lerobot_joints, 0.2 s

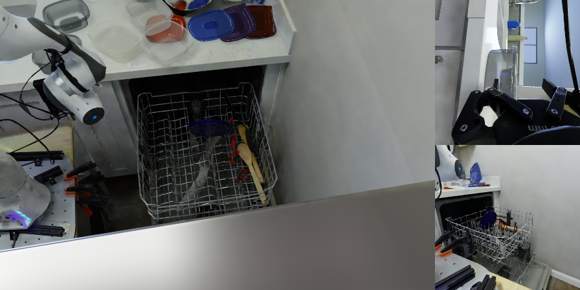R joints 0 -4 34 -163 102 98 -70, 159 409 79, -36 93 -10, -4 9 100, 88. Camera 481 -606 903, 14 54 -83, 97 -25 0
{"j1.pos": 0.3, "j2.pos": -3.5, "j3.pos": 34.4, "j4.pos": -162.7, "j5.pos": 101.6, "j6.pos": 97.8, "j7.pos": -70.1, "grip.pos": 100}

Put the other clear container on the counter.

{"j1.pos": 3.1, "j2.pos": 0.9, "j3.pos": 37.1, "j4.pos": -157.9, "j5.pos": 105.0, "j6.pos": 101.6, "j7.pos": -69.6, "grip.pos": 100}
